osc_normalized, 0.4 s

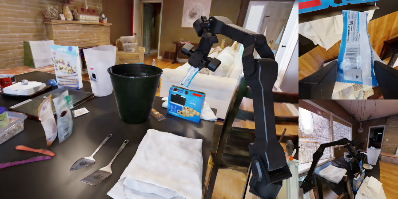R 387 -313 297, 36 -48 -80, 92 8 37, 39. Camera 79 498 476, 54 -74 -41, -80 -60 4

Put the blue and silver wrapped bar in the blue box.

[0.054, 0.013, -0.113, -0.055, 0.129, 0.008, 0.35]
